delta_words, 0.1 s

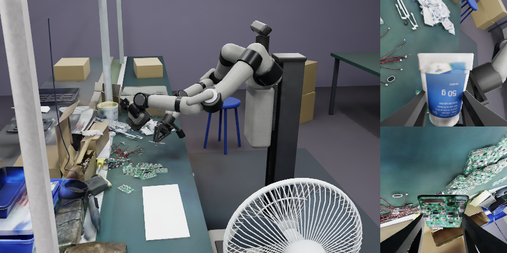R -160 745 1851, -48 72 -50, 34 -37 -86, 43. L -215 639 1821, 16 46 87, 74 -64 21, 35. Camera 834, 0 34 94, 100 0 0

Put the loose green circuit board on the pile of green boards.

R right 13 up 13 near 32 tipnear 8 ccw 1 tipleft 3 close 11 L right 4 up 4 away 1 tipaway 6 ccw 3 tipright 2 close 10
